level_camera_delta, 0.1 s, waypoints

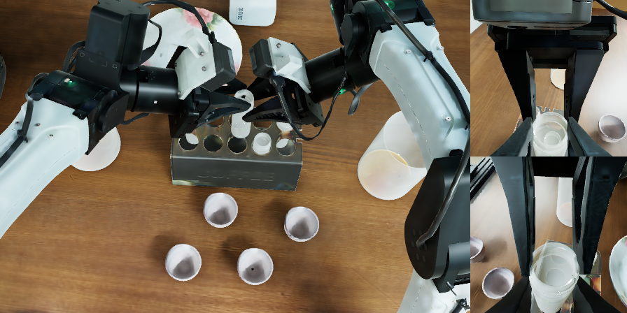R 49 645 342, -85 52 -14, -15 1 99, 28. L 31 616 339, 91 39 13, 15 -2 -99, 23. Camera 856, 4 92 38, 100 -4 0

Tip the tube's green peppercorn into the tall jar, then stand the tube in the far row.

R501501500499500500495 L500500500501500501496
